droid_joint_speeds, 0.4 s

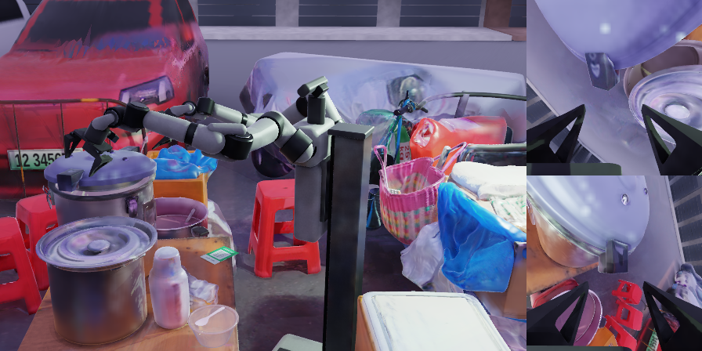R joints -52 8 -35 -97 -22 30 -58, 631 148 408, 47 65 -60, 74 8 67, 84. L joints -40 86 -4 -80 -9 -13 -75, 523 595 463, 49 20 -85, -86 -6 -51, 87. Torso joints 603. Base. Camera -645 1764 999, 42 -84 -34, -90 -44 0

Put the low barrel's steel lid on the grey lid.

[0.05, 0.51, 0.30, -0.39, 0.23, -0.08, -0.24, 0.25, 0.12, 0.23, -0.01, 0.41, -0.21, -1.11, -0.22, 0.11, 0.000, 0.000, 0.000, 0.000]
